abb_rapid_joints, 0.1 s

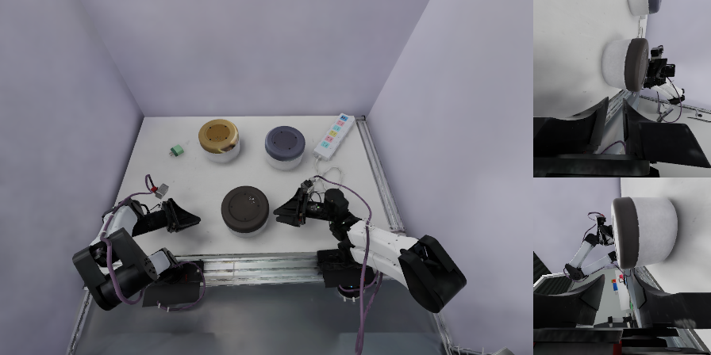R joints 28 54 3 36 -42 81, 143 -71 132, 32 93 -19, -6 -18 -98, 58. L joints 31 70 29 -61 67 25, 155 221 107, 40 -83 -38, -4 -43 90, 29. Camera -135 6 857, 51 -5 -86, -8 -100 2
T_ROB_R: MoveAbsJ [28.0,53.8,3.3,36.1,-42.0,80.5], vmax, fine, tool0;
T_ROB_R: g_MoveTo 57.5;
T_ROB_L: MoveAbsJ [30.7,69.6,28.7,-60.7,66.9,25.1], vmax, fine, tool0;
T_ROB_L: g_MoveTo 28.9;

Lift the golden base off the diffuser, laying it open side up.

T_ROB_R: MoveAbsJ [28.0,54.0,3.6,37.0,-41.9,80.6], vmax, fine, tool0;
T_ROB_R: g_MoveTo 58.0;
T_ROB_L: g_MoveTo 30.0;
